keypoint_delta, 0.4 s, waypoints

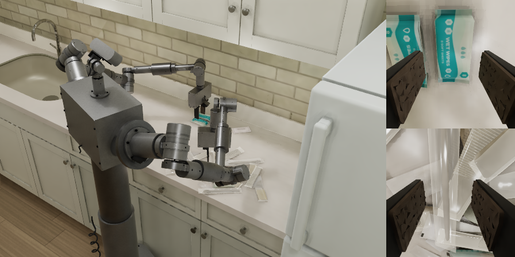R 93 1231 1553, -1 100 0, 100 1 -2, 40. L 35 1216 1912, 0 100 1, -57 1 -82, 47. Camera 1275, 0 56 83, 100 0 0

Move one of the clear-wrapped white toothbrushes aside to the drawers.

R498506498504500502495500503 L498505500502500503497500496
